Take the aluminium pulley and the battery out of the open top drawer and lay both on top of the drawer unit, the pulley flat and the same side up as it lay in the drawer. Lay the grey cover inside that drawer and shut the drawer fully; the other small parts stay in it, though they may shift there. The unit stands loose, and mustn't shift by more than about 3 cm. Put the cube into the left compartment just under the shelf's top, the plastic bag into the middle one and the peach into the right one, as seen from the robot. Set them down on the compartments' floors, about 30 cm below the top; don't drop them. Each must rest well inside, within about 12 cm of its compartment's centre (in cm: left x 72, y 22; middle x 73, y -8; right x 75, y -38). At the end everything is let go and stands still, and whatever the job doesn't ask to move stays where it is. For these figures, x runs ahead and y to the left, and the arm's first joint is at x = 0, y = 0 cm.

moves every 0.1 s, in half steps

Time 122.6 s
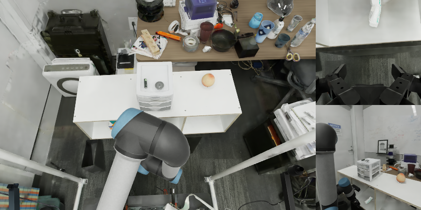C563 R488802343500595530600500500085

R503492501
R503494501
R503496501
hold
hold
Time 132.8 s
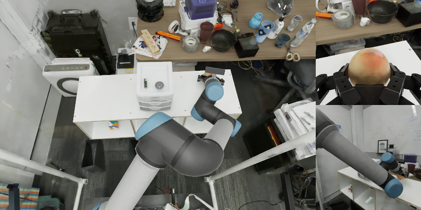C563 R566735415515567573598499481068

R558506397496502500490
R586506331494502501490
R604506268492504501490
R583504304494504501490
R578504269494504501490
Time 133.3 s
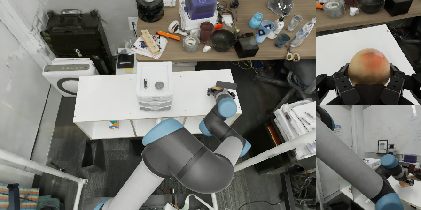C563 R578736391515569570598499479068

R562504245496504500490
R544504293
R530502271498504501490
R511500269
R497500266499506503490
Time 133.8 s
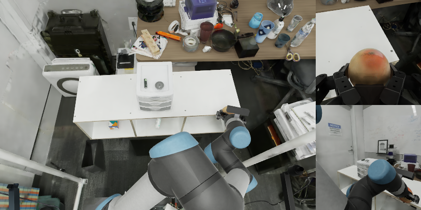C563 R585736357517571569597499478068

R485498287
R480498335
R484500391
R489500437
R494500468
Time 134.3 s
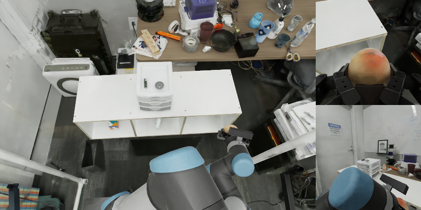C563 R583736334517571568597500476068

R496500486
R498500495
hold
hold
R503508507
R510528526502496499490
